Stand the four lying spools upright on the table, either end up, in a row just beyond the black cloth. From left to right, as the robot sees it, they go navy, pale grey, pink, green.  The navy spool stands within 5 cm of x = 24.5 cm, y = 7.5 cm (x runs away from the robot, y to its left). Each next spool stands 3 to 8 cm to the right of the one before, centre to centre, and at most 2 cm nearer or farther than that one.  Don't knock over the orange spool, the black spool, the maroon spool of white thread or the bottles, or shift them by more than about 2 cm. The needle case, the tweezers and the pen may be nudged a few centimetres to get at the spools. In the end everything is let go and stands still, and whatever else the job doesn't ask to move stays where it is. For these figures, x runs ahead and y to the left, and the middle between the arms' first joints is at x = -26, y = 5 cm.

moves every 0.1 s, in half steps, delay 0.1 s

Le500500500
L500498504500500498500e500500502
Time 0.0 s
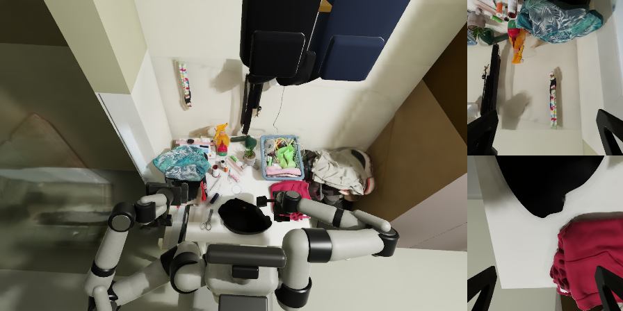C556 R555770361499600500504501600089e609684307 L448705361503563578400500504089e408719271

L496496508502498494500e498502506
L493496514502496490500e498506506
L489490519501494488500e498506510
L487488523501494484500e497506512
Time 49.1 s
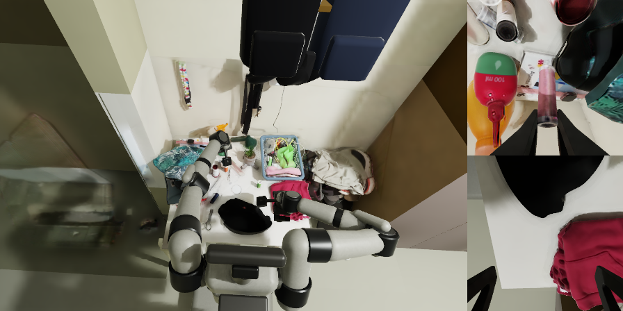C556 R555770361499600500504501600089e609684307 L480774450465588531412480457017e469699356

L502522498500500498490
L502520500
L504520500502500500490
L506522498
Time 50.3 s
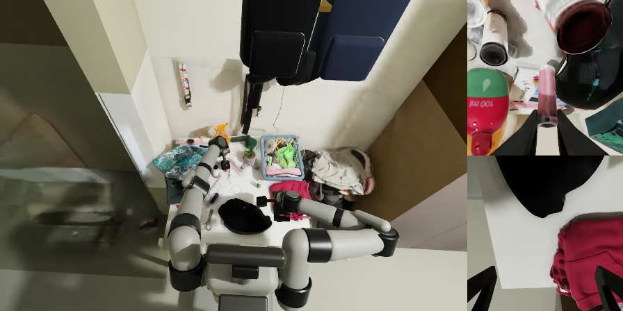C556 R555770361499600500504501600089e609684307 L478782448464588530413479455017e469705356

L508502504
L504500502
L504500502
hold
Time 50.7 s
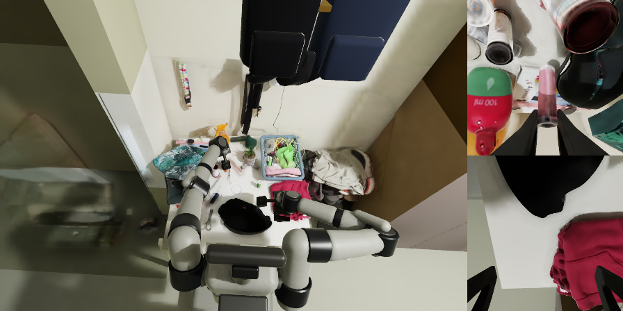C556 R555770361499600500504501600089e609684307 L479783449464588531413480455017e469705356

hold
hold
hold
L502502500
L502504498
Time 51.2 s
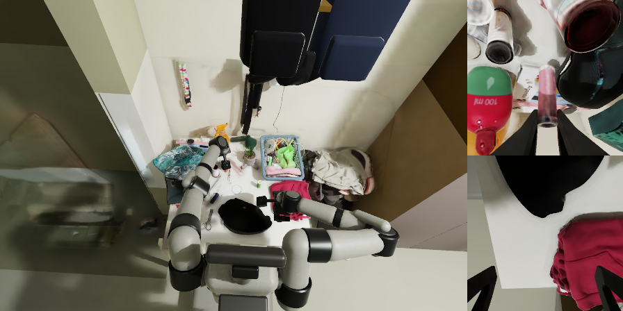C556 R555770361499600500504501600089e609684307 L479782449464588531413481455017e470705356

L504510498502500500490
L502514496
L494510498
L490510500
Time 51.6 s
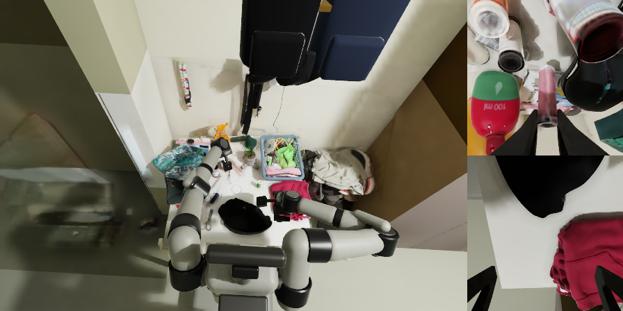C556 R555770361499600500504501600089e609684307 L481784449465588532412481456017e470706356

L494514498502498500490
L498512496
L500510498
L496510500504498500490
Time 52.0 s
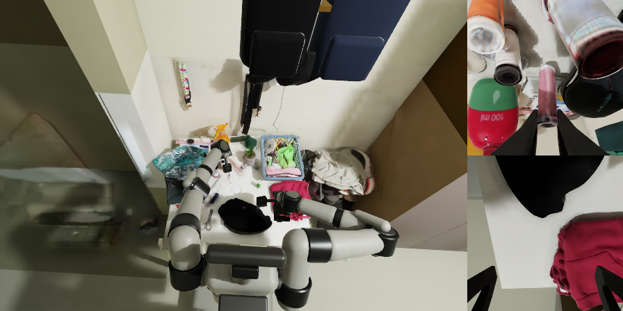C556 R555770361499600500504501600089e609684307 L480787448465588532412481455017e469707355

L496510498
L498510498
L490510500
L492510498
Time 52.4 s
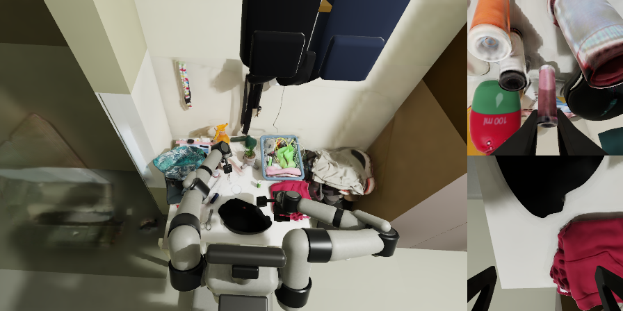C556 R555770361499600500504501600089e609684307 L481788448465587534412483455017e469708355

L500512496502500500490
L498512498
L496510500
L496506502502500500490
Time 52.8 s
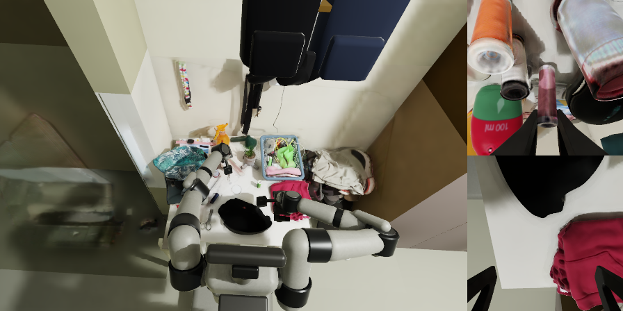C556 R555770361499600500504501600089e609684307 L481789448465587535412483455017e469708355

L510504502504504498490e490510496
L508506502504506498490e488510497
L498504506504504498490
L500504504504504500490
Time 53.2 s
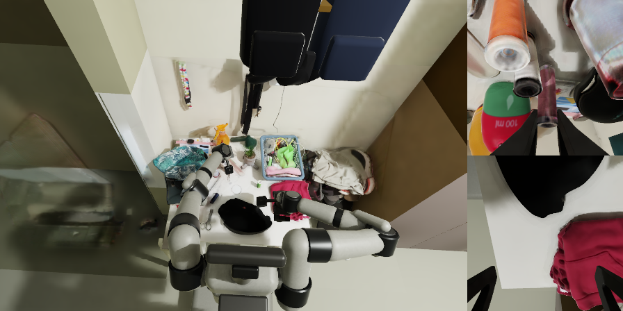C556 R555770361499600500504501600089e609684307 L484789449468587539410486458017e468709355

L504502504504506500490
L506502506504506498490
L502504506504504498490
L502504504504504500490
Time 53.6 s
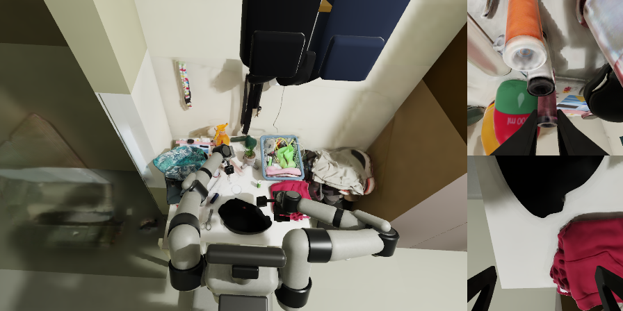C556 R555770361499600500504501600089e609684307 L486789450472586542408489461017e467710354

L506504504502506500490
L506502506504506500490
L510502504
L500504500502502498490
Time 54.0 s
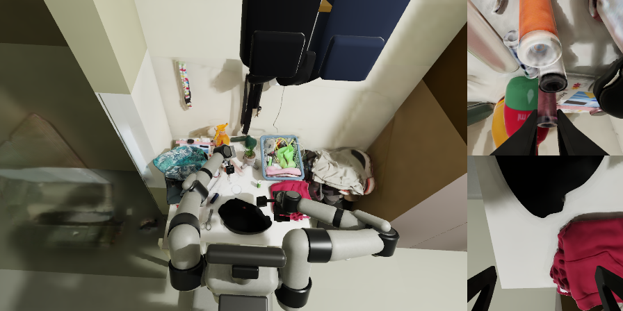C556 R555770361499600500504501600089e609684307 L488789452475585546407491465017e468710354

hold
L492504498
L492504500
L494504500
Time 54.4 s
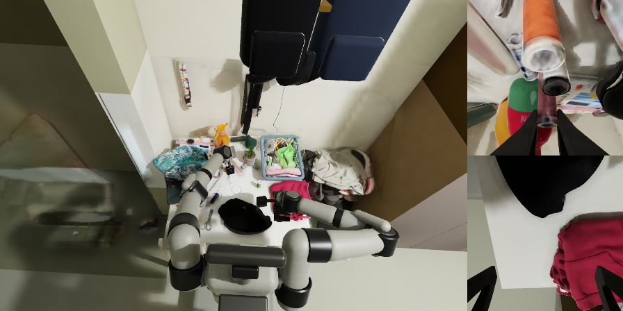C556 R555770361499600500504501600089e609684307 L489789451476585547406492466017e467711354

L496502500
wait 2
L500500500
L502500500500502502490
L506502500500504502490
L512502501500506500490
L516504499500506500490
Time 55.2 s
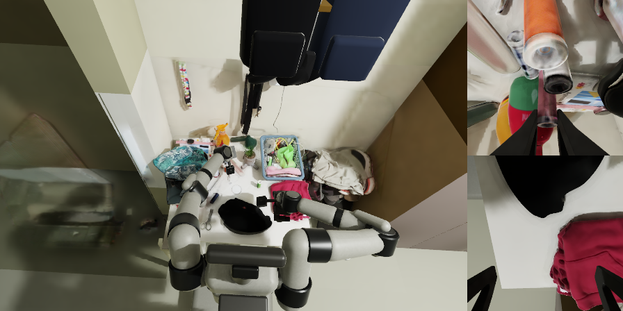C556 R555770361499600500504501600089e609684307 L489789452476584548406492467017e467711354

L514504497500506500490
L514504497500506500490
L512504499500506500490
L516502499500506502490
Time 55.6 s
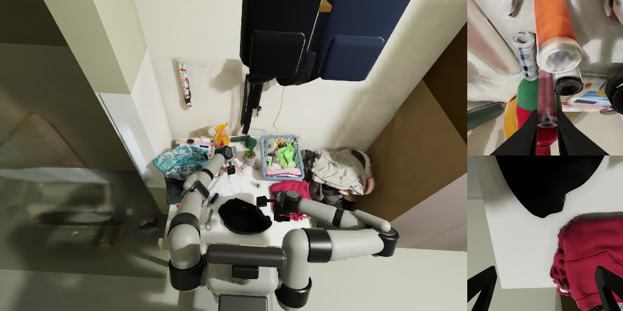C556 R555770361499600500504501600089e609684307 L491790452478584549405492470017e469711354

L518504497
L516504495500504500490
L516504495
L506506496
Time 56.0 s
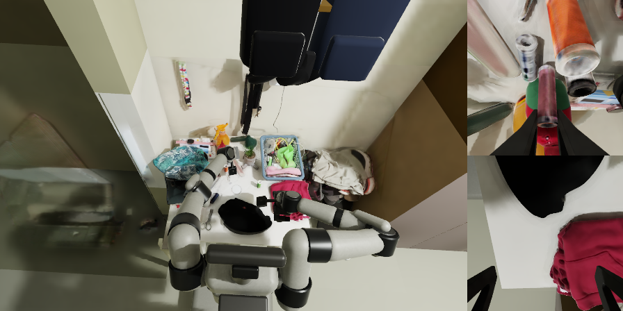C556 R555770361499600500504501600089e609684307 L494790452478584550404491473017e470711354

L510500498
L518498499502502502490
L512500499
L514502495
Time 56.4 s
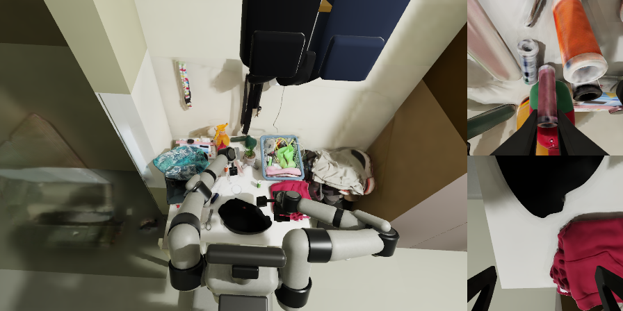C556 R555770361499600500504501600089e609684307 L496790452479584551404492473017e471711354

L514500493
L506502494
L508500494496498502490
L506500494
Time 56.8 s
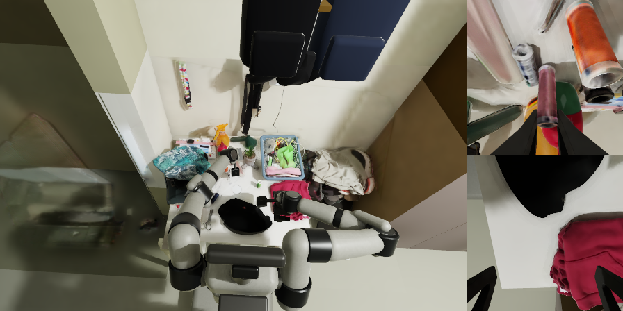C556 R555770361499600500504501600089e609684307 L498791451479583551404492474017e472712354

L512492495
L506490496496500502490
L498494496
L498490498
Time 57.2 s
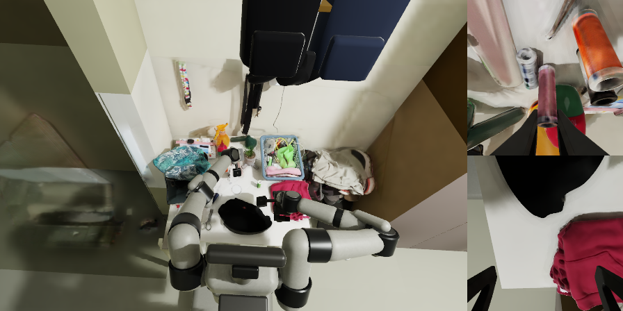C556 R555770361499600500504501600089e609684307 L500791450479584549404491474017e473711354

L500484500496498502490
L494486500496498504490
L498482502496500504490
L496484500
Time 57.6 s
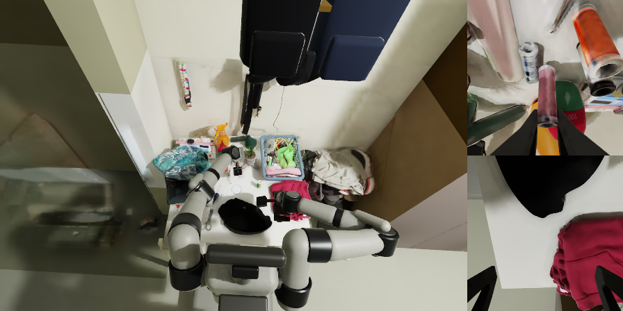C556 R555770361499600500504501600089e609684307 L500788450479585548404491474017e473710354

L496484500
L496486500496498502490
L490492498
L498492500
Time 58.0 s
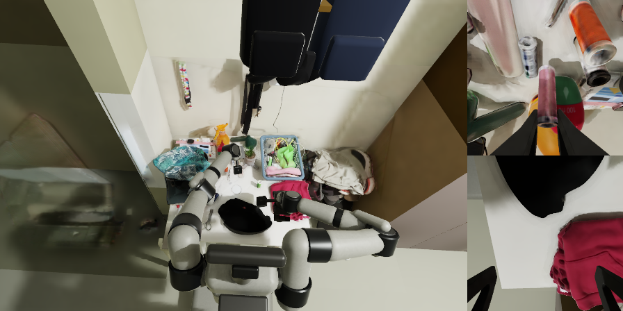C556 R555770361499600500504501600089e609684307 L500786450478586546404490474017e474708355

hold
hold
L498500496
hold
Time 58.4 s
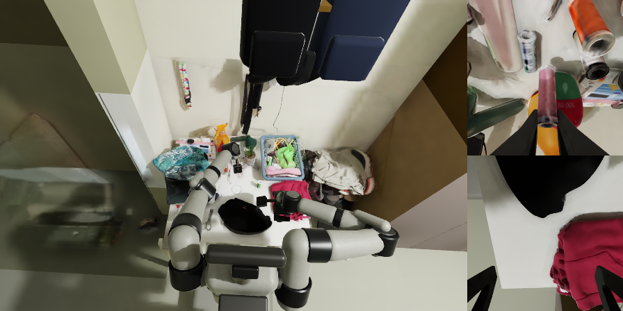C556 R555770361499600500504501600089e609684307 L500785451478586546404490473017e475707355

hold
hold
hold
hold
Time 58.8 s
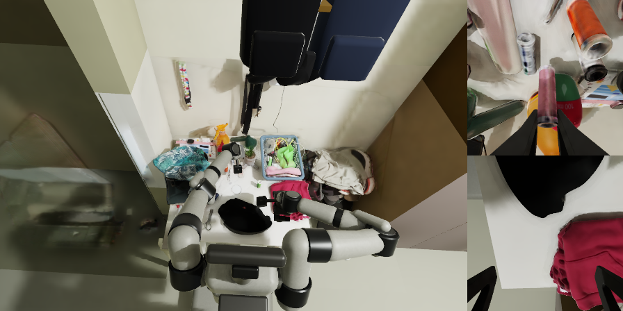C556 R555770361499600500504501600089e609684307 L500785450477586546404489473017e474707355

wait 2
L504494496
L508488492500502502490
L523488477500504508490
L538488462503506514490
L536494464503506512490
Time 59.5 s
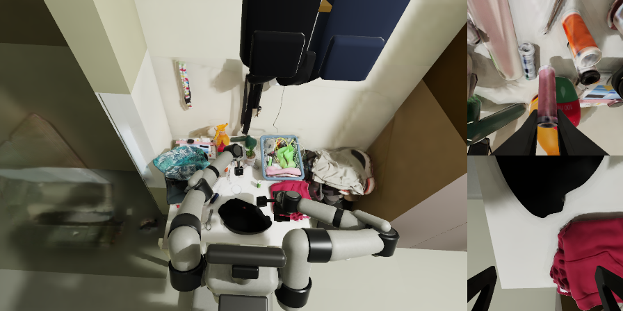C556 R555770361499600500504501600089e609684307 L503784446474585545404483476017e471707355

L532500462502504506490
L530508455
L535516444500500504490
L526514461
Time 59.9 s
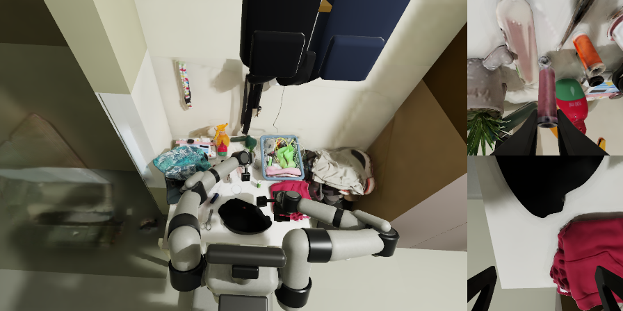C556 R555770361499600500504501600089e609684307 L511783437471583548405479478017e466709353

L526510461500498492490
L526512451501496486490
L533516440499496486490
L520518455498496490490
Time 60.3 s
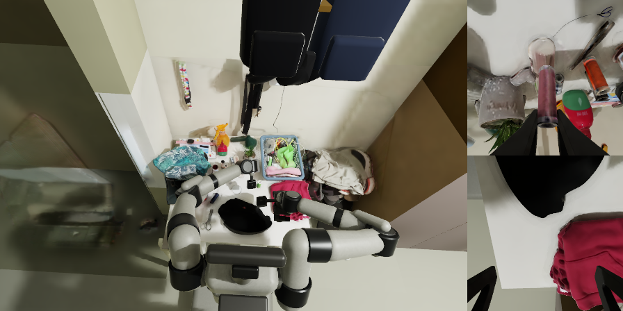C556 R555770361499600500504501600089e609684307 L518784428475584548404484478017e462713352

L514516465498496490490
L515514469500496490490
L518512467500498490490
L517512469500498492490e490504496
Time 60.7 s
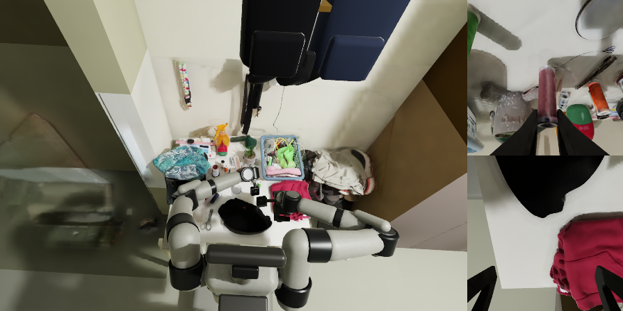C556 R555770361499600500504501600089e609684307 L523787421480586547403490476017e459716350

L509512478500498492490e492500496
L509508486500498494490
L510500494502498494490
L512502493502500494490
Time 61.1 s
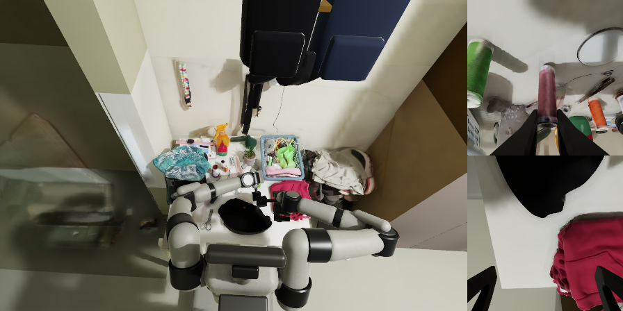C556 R555770361499600500504501600089e609684307 L524790416482587545403493475017e457717349

L512506491500500494490
L508510494500500494490
L510512492502500492490
L510510494502500492490
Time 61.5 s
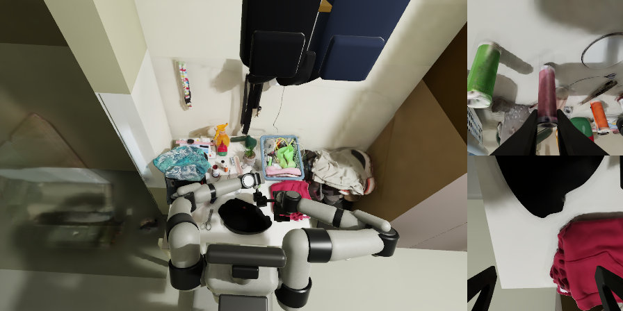C556 R555770361499600500504501600089e609684307 L525790414484588545403495475017e457718349

L506506496
L504500502
L504498504
L504498504
L504498504
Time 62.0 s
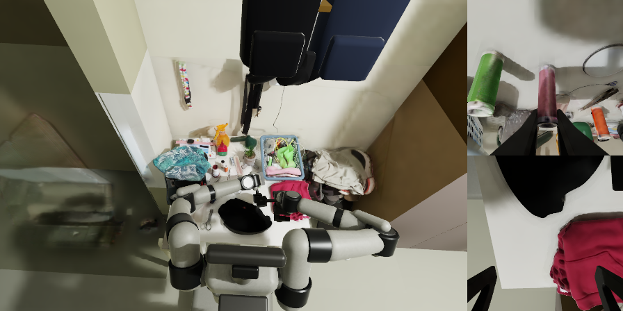C556 R555770361499600500504501600089e609684307 L526792413485588545403497475017e457719349

hold
hold
L502504500
L500510500
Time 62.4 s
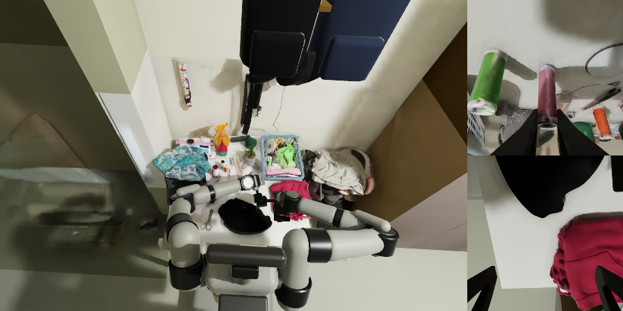C556 R555770361499600500504501600089e609684307 L526792414486588546403498475017e457719348

L500514500
L502516500
L500500500
L500500500
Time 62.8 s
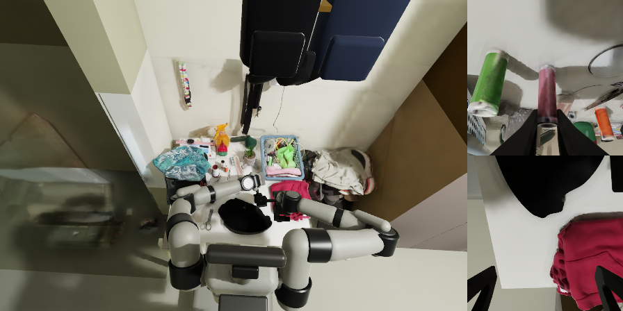C556 R555770361499600500504501600089e609684307 L527792414487587547403499475017e457719348

hold
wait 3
L500500500500500500515
L500502498500500500515
L500500500500500500512
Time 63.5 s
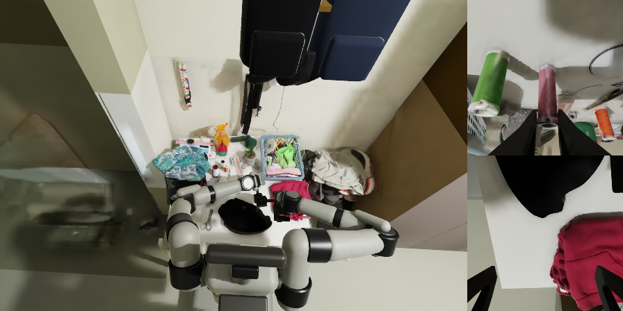C556 R555770361499600500504501600089e609684307 L527792414487587547403499475024e457719348

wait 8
L500492498
L502484498502500502500
L490478506502502506500
L487470515502504510500
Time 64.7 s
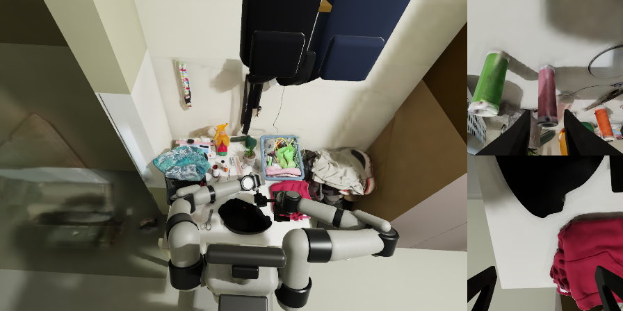C556 R555770361499600500504501600089e609684307 L527791414487587547403499475030e457719349

L474474541501512512500
L467488560499518512500
L469492560500514508500
L473494557500514506500
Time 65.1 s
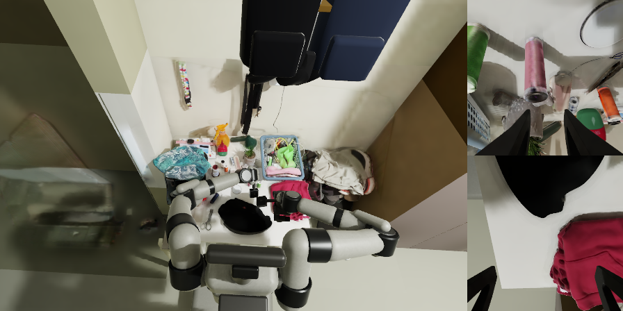C556 R555770361499600500504501600089e609684307 L522788421485587548401492485030e458714350

L481496561500520506500
L475494567502518508500
L471494567504510508500
L477498565504506506500
